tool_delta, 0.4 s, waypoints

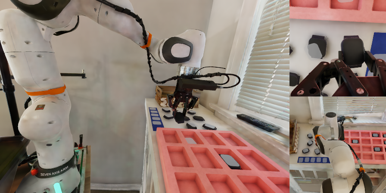R 177 208 502, -2 100 4, -100 -2 -8, 44. Camera 286, 2 26 97, 100 -7 0

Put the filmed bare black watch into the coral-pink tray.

R476505513491521501460
